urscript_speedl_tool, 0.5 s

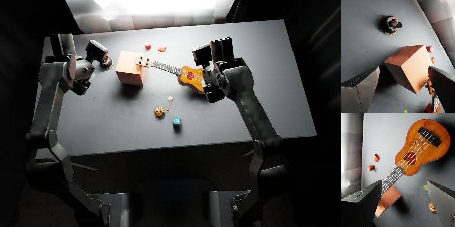R 95 678 394, -28 80 53, 32 60 -73, 57. L -278 682 423, 14 80 58, 58 -54 61, 64. Camera 866, -2 94 34, 100 2 0

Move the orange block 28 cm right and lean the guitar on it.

speedl(in_tool([-0.050, -0.032, 0.166, -0.22, -0.13, 1.08]), a=5) # right
rq_move(107) # right
speedl(in_tool([0.045, 0.032, 0.144, -0.04, -0.24, -0.77]), a=5) # left
rq_move(88) # left
